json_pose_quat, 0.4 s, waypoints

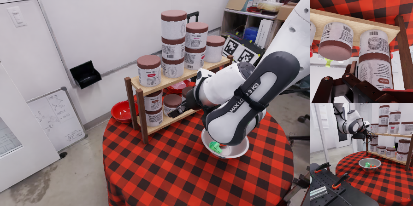R 665 67 229, 67 2 -74, -4 100 0, 88. Camera 294 493 720, 59 -50 -63, -68 -73 -5
{"arm": {"position": [0.665, 0.067, 0.229], "rotation": [0.360, -0.017, 0.933, 0.007], "gripper": 0.088}}

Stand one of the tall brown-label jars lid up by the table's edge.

{"arm": {"position": [0.706, 0.068, 0.214], "rotation": [0.372, -0.009, 0.928, 0.005]}}
